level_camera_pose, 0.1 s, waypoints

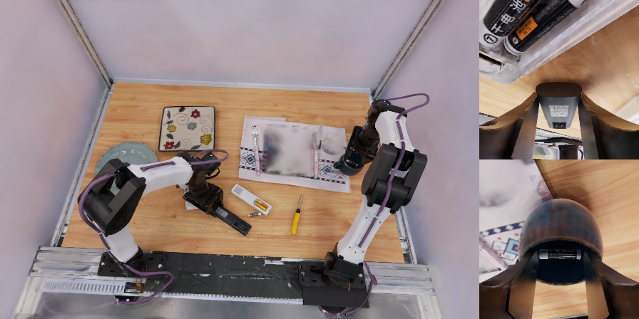R 419 875 471, 4 100 9, 90 1 -44, 43. L -69 923 303, 15 98 -11, 56 1 83, 39. Camera 937, 1 88 47, 100 -1 0
R605719368504600509590501456043 L483731326515598489556501583039

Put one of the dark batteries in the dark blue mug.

R604719367504600508590500456032 L483731325516598488556502583024
